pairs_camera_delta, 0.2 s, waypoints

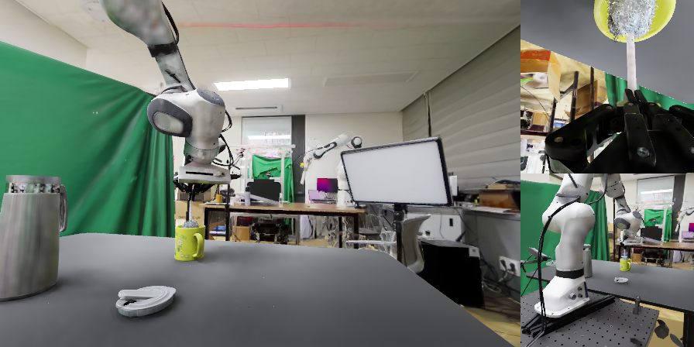R -225 76 712, -31 76 57, -91 -6 -41, 6. Camera 206, 1 -100 8

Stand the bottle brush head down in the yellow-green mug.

position x=+3 y=+3 z=-2 rotation rx=-1.3 ry=+0.4 rz=+0.1 grip=-5
